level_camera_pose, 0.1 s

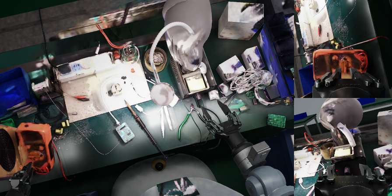R 209 996 170, -41 40 82, 91 23 34, 61. L -364 987 -28, -1 79 61, -3 61 -79, 22. Camera 1108, 0 98 19, 100 0 0
R552749293459540582591523534061 L409747243499579561497561421022

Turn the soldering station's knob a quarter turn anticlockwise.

R552751292458542580591527533044 L411745242500579561498561421022
